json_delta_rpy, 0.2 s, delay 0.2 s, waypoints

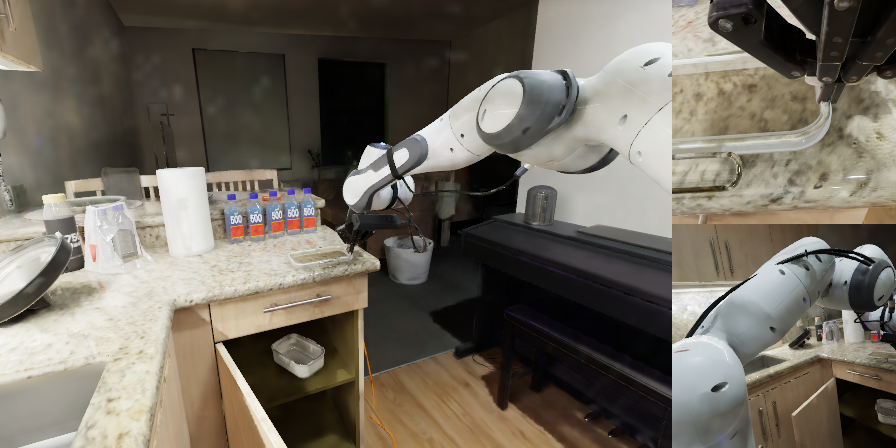R 861 -43 29, 42 6 -91, -8 -99 -11, 3. Camera 9 418 356, 87 -42 -25, -44 -90 -3

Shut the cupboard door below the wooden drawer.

{"arm": {"position": {"x": -2.1, "y": 0.0, "z": -0.3}, "rotation": {"roll": 0.0, "pitch": 0.1, "yaw": -0.1}, "grip": 0.34}}
